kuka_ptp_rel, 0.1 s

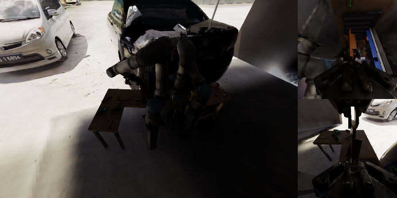R joints -23 -123 -144 51 91 -1, 328 180 654, 31 75 -59, 92 -39 0, 19. L joints -52 -95 -116 -107 68 -20, 348 224 755, -30 -72 -62, 92 -39 0, 10. Camera -509 482 1448, 66 -24 -71, -35 -94 0

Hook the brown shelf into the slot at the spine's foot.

R: PTP_REL {A1 0.02, A2 3.26, A3 -2.53, A4 -0.70, A5 -0.01, A6 0.01}
L: GRIP(0.5)
